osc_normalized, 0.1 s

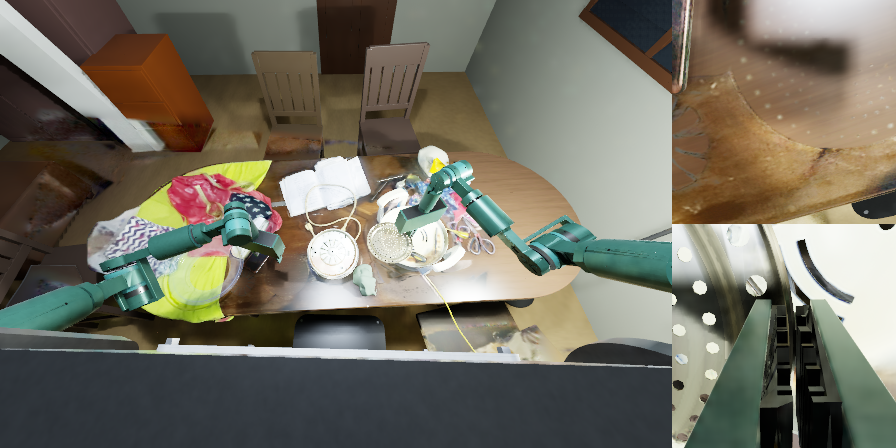R 465 -265 140, -1 0 -100, 36 -93 0, 4. L 359 257 151, 0 0 -100, -28 -96 0, 79. Base. Camera 62 -3 916, 49 2 -87, 2 -100 -1

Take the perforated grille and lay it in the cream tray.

[0.113, -0.133, -0.024, 0.003, 0.003, 0.056, 1.00, 0.067, 0.087, -0.056, 0.000, 0.001, -0.059, -0.99, 0.000, 0.000, 0.000]
